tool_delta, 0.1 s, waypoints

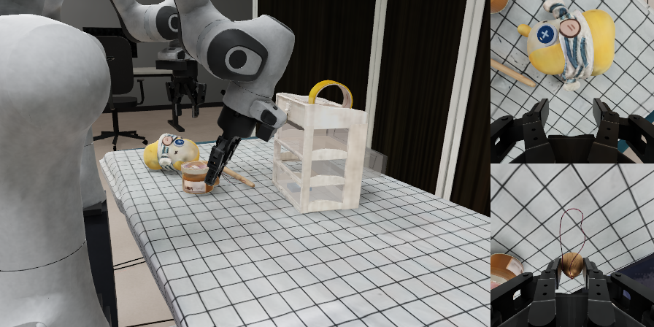R -64 271 805, -39 92 10, -26 0 -97, 26. L -179 209 1217, 0 100 0, -88 0 47, 53. Camera 372, 0 29 96, 100 -1 0

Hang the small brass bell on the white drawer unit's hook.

R506456480493533484474 L500499499500500500501
